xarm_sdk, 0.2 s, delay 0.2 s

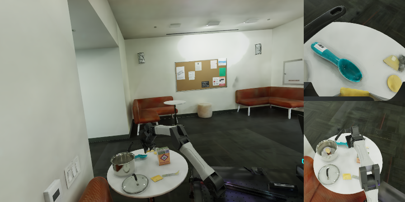R 451 -412 75, 54 -37 -76, -57 -82 0, 51. Camera 138 696 646, 21 -97 -14, -98 -20 -9
arm.set_servo_cartesian([451.4, -411.5, 74.8, 179.8, -40.8, -34.5])
arm.set_gripper_position(580)

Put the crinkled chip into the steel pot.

arm.set_servo_cartesian([487.6, -374.9, 156.1, 179.2, -52.0, -31.9])
arm.set_gripper_position(454)
